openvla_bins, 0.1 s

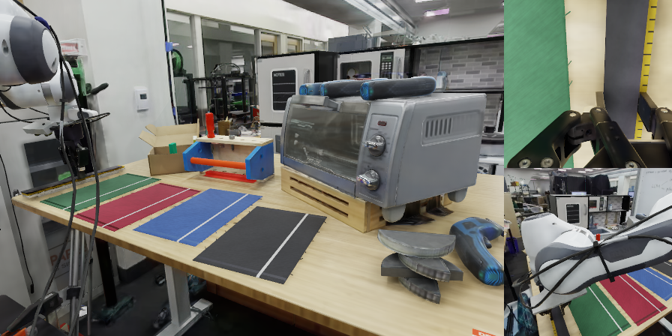R -558 21 1028, 7 97 24, -82 -9 56, 33. Camera 305, -5 -96 -28

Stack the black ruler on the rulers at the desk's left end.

128 128 128 128 128 128 1
